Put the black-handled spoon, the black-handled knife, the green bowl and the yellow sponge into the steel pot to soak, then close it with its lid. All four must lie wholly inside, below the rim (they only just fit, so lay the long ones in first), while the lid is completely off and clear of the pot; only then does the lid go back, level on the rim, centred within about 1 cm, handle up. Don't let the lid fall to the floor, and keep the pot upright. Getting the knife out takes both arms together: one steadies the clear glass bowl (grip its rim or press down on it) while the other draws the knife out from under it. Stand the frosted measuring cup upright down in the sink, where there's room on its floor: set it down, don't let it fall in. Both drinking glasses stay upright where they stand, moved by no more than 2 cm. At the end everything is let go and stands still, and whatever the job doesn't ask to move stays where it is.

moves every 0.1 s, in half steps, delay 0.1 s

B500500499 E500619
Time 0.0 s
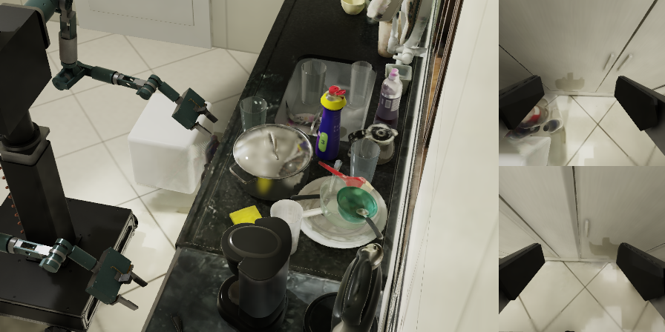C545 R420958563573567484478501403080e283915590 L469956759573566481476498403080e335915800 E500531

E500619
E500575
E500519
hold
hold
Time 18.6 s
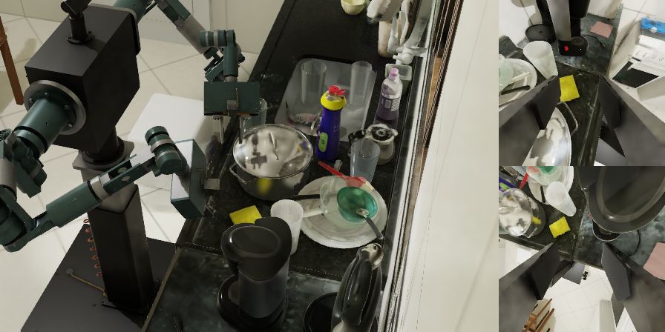C545 R481805518530592523498525403046e388769466 L493827595501564423401492493041e493840712 E500552

B518494499
B518494499
B518494499
B518494498
B519493499
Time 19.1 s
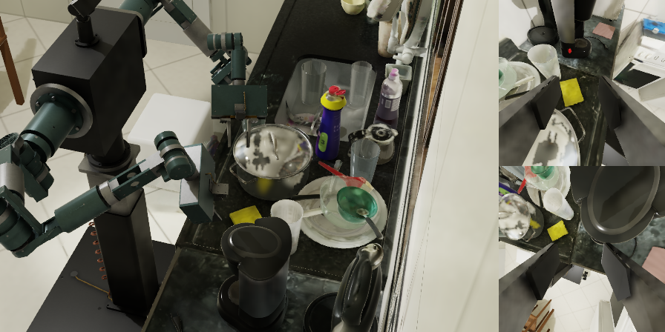C545 R486805515530592523498525403046e393769463 L498827591501564423401492493041e498840708 E500552

B519493499
B519493499
B518494499
B518494499
B518494499
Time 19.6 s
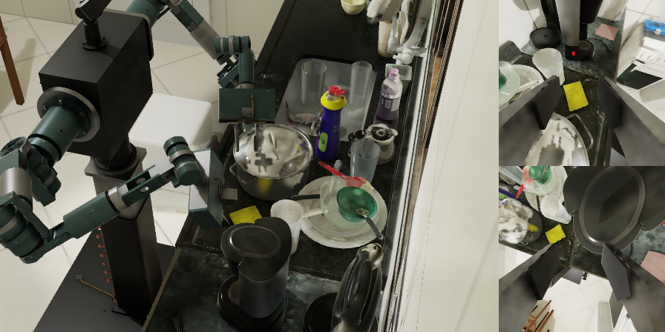C545 R491805511530592523498525403046e398769459 L503827587500564423401492493041e504840704 E500552

B518494499
B514495499
B509497499
hold
hold
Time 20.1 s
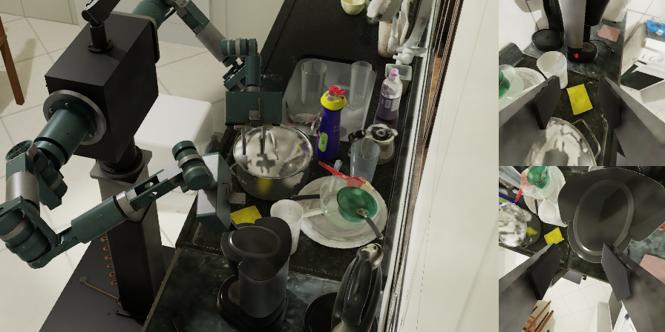C545 R495805508530592523498525403046e402769456 L507827584500564423401492493041e508840701 E500552

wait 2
L508502491e499500498
L527510471e499496488
L550520450e498492478
L568530434499498502500e497486470
L581542428e496482464
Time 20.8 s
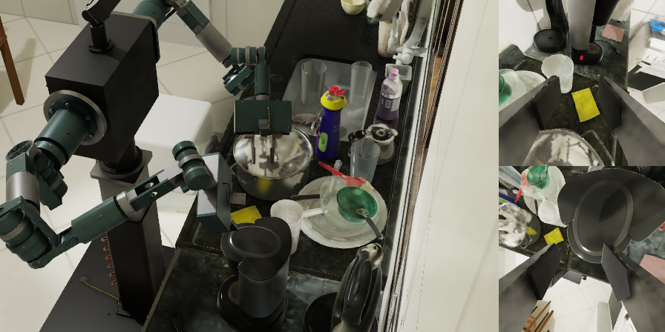C545 R495805508530592523498525403046e402769456 L515830576500564423401492493041e508838697 E500552

L586550429500496500500e495480460
L582550437500494500500e495480460
L570548448e496480464
L552540464502498499500e496482472
L532528480e497490484
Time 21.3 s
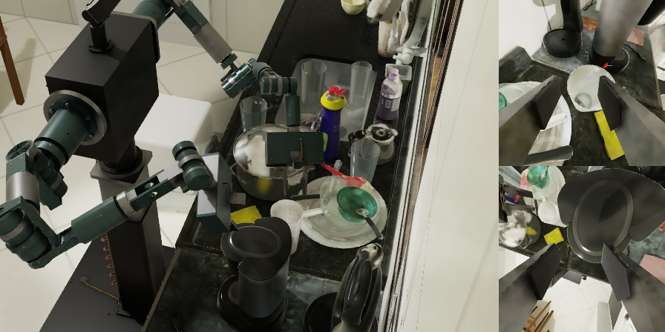C545 R495805508530592523498525403046e402769456 L536843560502564423401492490041e507834688 E500552

L510510493e498496494
hold
hold
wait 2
L500510494
L503522489
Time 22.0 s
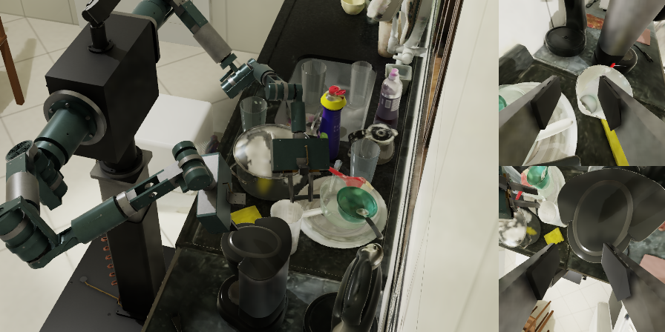C545 R495805508530592523498525403046e402769456 L538845558503564423401492490041e506832686 E500552

L503526489
L502524487e513486509
L502524487500498500500e515482508
L506528492
L503526489
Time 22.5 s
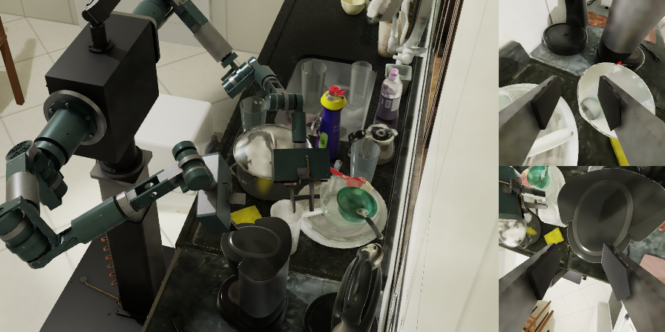C545 R495805508530592523498525403046e402769456 L539851554504564423401492489041e507831686 E500552

L500516492
L499504496
Le505492503
L500500500500500500495
L502502501500500500495
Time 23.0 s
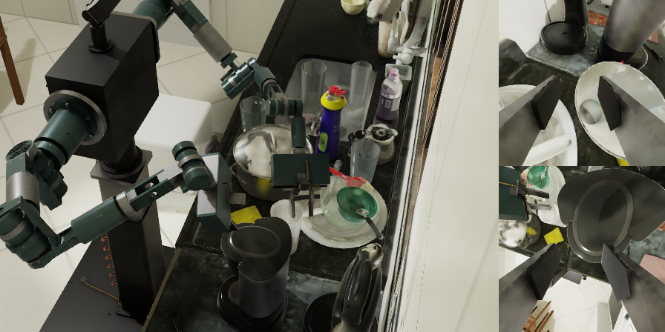C545 R495805508530592523498525403046e402769456 L539854552503564423401492490040e507831685 E500552

L500500500500500500490
L500500500500500500490
L500500500500500500490
L500500500500500500490
L500500500500500500490
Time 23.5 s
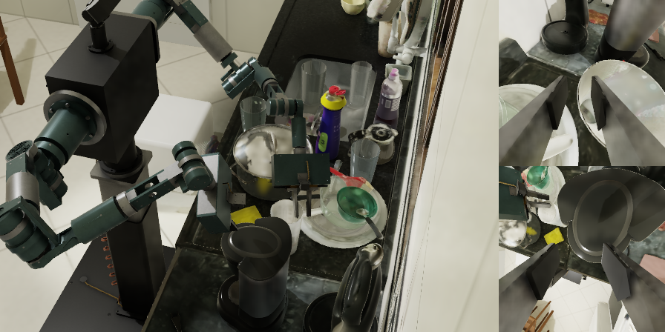C545 R495805508530592523498525403046e402769456 L539854553503564423401492489024e507831686 E500552

L500500500500500500490
L500500500500500500491
L500500500500500500493
L500500500500500500495
L500500500500500500495
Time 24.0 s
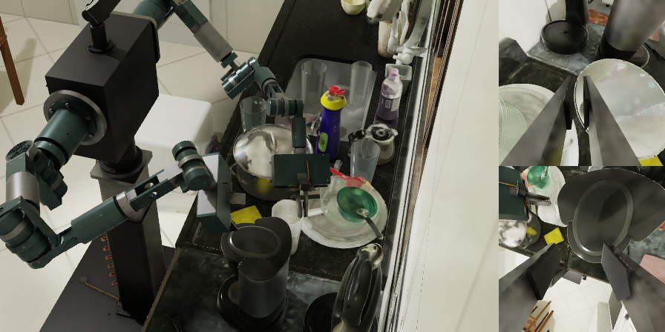C545 R495805508530592523498525403046e402769456 L539854553503564423401492489008e507831686 E500552

L500500500500500500495
L500500500500500500495
L500500500500500500505
hold
L495458510
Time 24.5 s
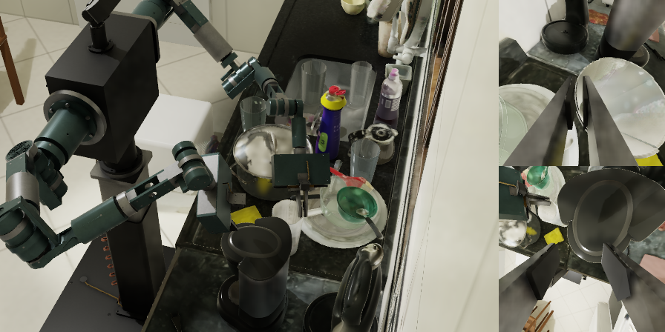C545 R495805508530592523498525403046e402769456 L539854553503564423401492489007e508830686 E500552

L490416522
L484410546
L476422567
L471424573
L472426575
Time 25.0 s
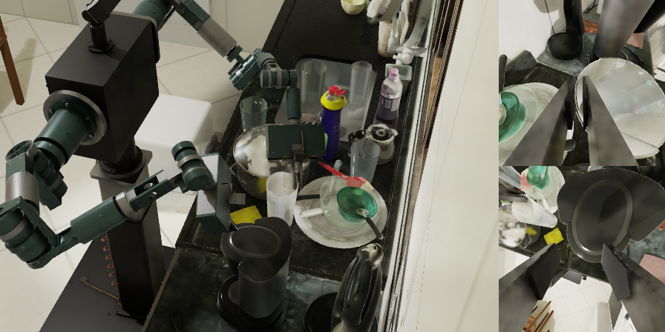C545 R495805508531592523497525403046e401769456 L534835564503564423401492489007e512827693 E500552

L476428574
L474424574
L473426572
L473426572
L474424574e508488521
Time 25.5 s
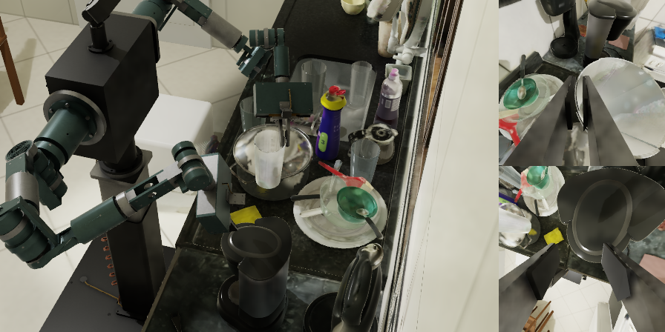C545 R495805508531592523497525403046e401769456 L526816584503564423401492490007e517823705 E500552

L475424572e506488513
L485456540
L496488507
hold
hold
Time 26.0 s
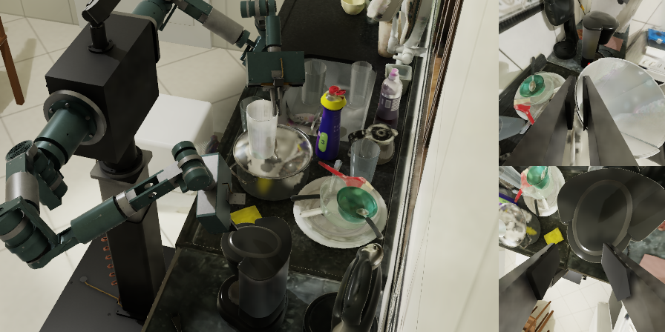C545 R495805508531592523498525403046e402769457 L522803596504563423401494490007e519820709 E500552

B502504500
B504508500
B506512500
B507516500
B507517500
B507517500
B507517500
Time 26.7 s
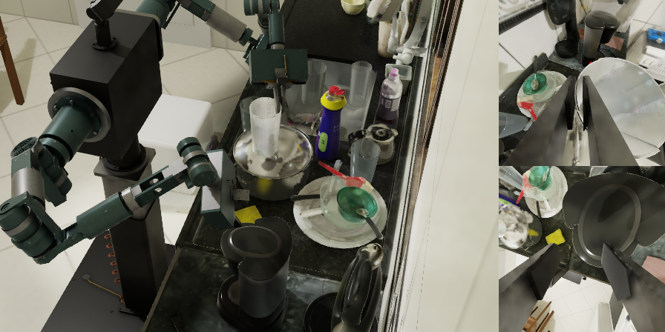C545 R497805511531592523498525403046e404769460 L525803599504563423401494490007e521820712 E500552

B507517500
B507517500
B507517500
B507517500
B507517500
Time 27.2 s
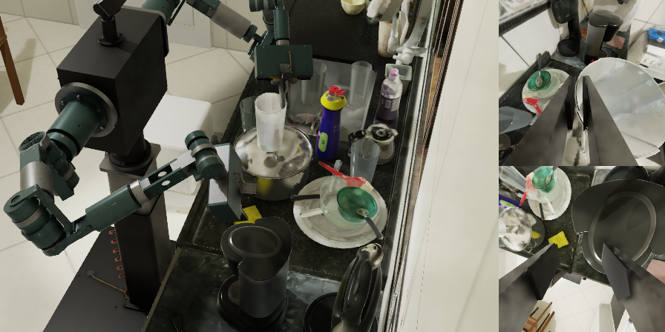C545 R501805516531592523498525403046e408769464 L529803604504563423401494489007e525820717 E500552

B507517500
B507517500
B507517500
B507517500
B507517500
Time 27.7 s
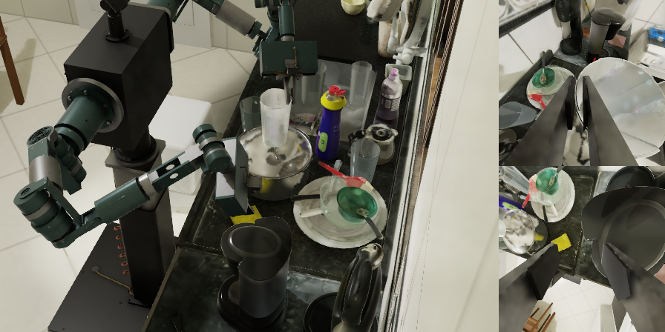C545 R505805521531592523498525403046e411769469 L533803609504563423401494489007e528820722 E500552

B506513500
B504508500
hold
hold
hold
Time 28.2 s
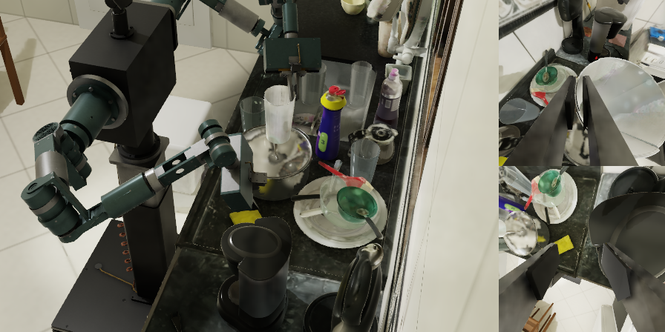C545 R507805524531592523498525403046e413769472 L534803612504563423401494489007e530821727 E500552

hold
L517506524501500502500e499508519
L554522591502500506500e498530571
L584538667500500508500e488550631
L592544719499500504500e470556667
L570536728499502498500e456542669
L541524694500502494500e451524644
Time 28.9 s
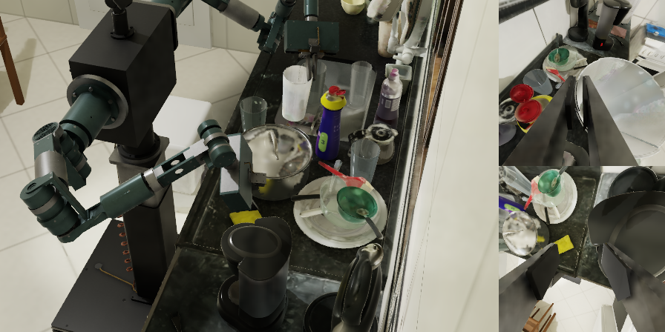C545 R507805523531592523497525403046e413769472 L550810649499563423401490492007e527829750 E500552

L516512625500502494500e465510592
L508504550e485502536
L503502510
hold
hold
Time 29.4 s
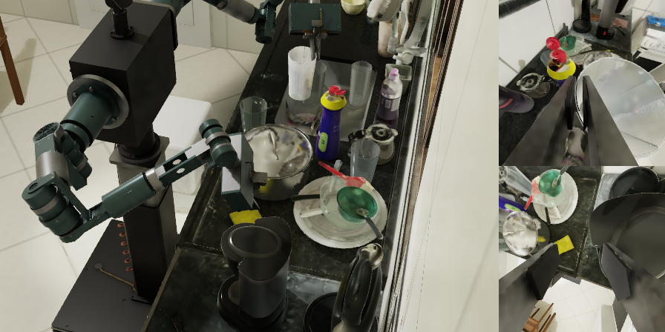C545 R507805524530592523498525403046e414768472 L554812672501564423400493493007e520833770 E500552

hold
R505502509498496501500 L508504506502496499500
R511504518498494501500 L518510511502494499500
R512504521498494501500 L520512513500494500500
R513504521498494501500 L519512515500492500500
R513504523498494501500 L519512515500492500500
R513504523498494501500 L519512515500494500500
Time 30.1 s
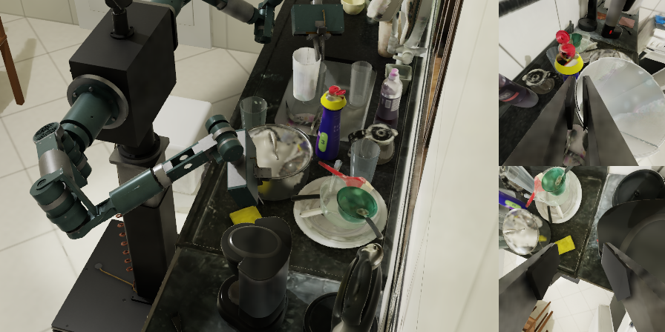C545 R510806528529593523502523403046e418767474 L558815674506564423401493487007e519834771 E500552

R513504523498494501500 L519514515500494500500
R509502516 L514510511
R509502516498496501500 L515510510500494500500
R512504521496494501500 L520512513500492500500
R514504525498494501500 L519516513500492500500
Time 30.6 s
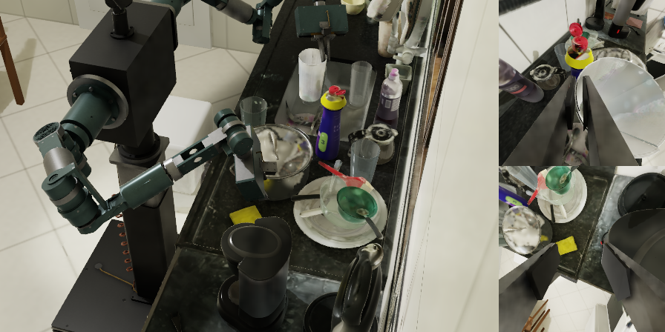C545 R513807534527594522507521403046e424766477 L563818678511564424402494481007e517836774 E500552

R514504525498494499500 L519516513500492500500
R513504523498494499500 L519516513501492502500
R513504523498494501500 L520514513500492500500
R515506523498494501500 L519514513500492500500
R508504514 L510510507
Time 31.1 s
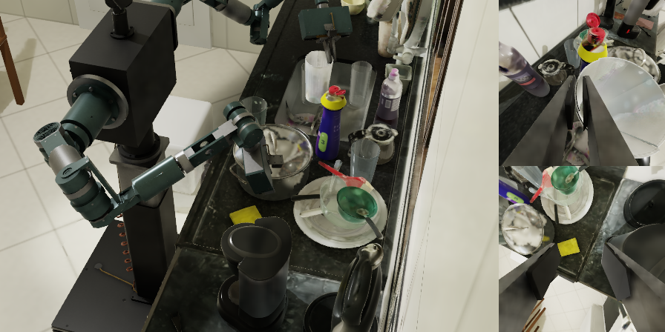C545 R516808540526594522512520403046e429765480 L568822681516564425403494475007e515838775 E500552

R506502515498496501500 L510512505500496500500
R513502521498494501500 L516516506500492500500
R514504525498494501500 L517520508500490500500
R513506523498494501500 L517520508500492500500
R514506525498492501500 L517520508500492500500
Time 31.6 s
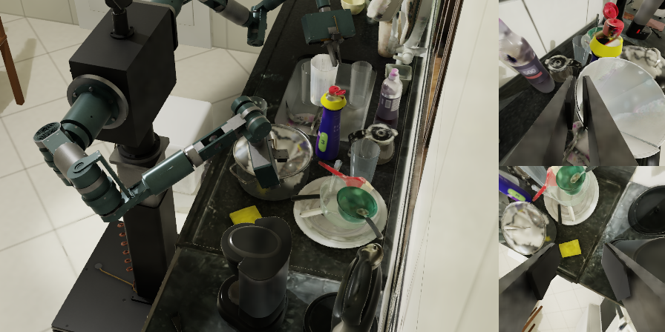C545 R519809545525594522517518403046e435765483 L573827683521564426406494467007e512841776 E500552

R514504525498494501500 L517518508500490500500
R515504523498494501500 L517518508500490500500
R513504523496494501500 L516520506500492500500
R514506525496494501500 L516522504501490502500
R514506525498494501500 L516522504501490502500
